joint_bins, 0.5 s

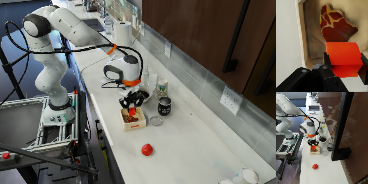R joints -19 -4 -10 -138 2 134 62, 420 -229 120, 0 3 -100, 100 -5 0, 37. Camera 260 -1049 925, 18 76 -63, 97 -23 0

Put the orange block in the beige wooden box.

138 137 137 121 131 144 131 0
